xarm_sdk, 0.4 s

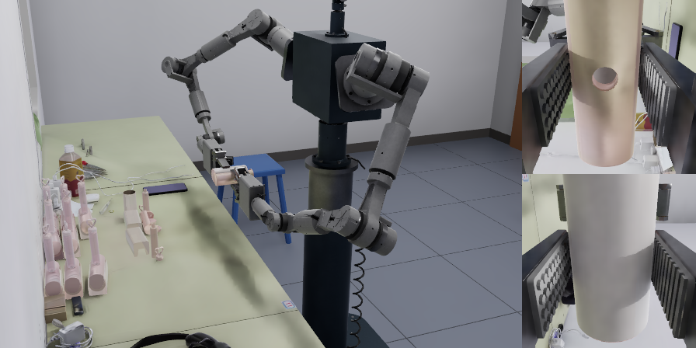R 313 -79 214, 0 100 -2, 1 2 100, 41. L 298 -22 215, 1 -100 0, 0 0 -100, 35. Base. Camera 767 1599 846, -30 -89 -34, -95 32 0
right.set_servo_cartesian([313.0, -78.9, 213.7, 91.0, -0.6, 180.0])
right.set_gripper_position(433)
left.set_servo_cartesian([298.0, -22.1, 214.7, -90.1, 0.1, -179.6])
left.set_gripper_position(369)
base.move(0.0, 0.0, 0.0)

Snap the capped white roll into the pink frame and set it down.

right.set_servo_cartesian([313.0, -73.6, 213.5, 90.9, -0.5, 180.0])
right.set_gripper_position(314)
left.set_servo_cartesian([298.0, -22.0, 214.7, -90.1, 0.2, -179.5])
left.set_gripper_position(254)
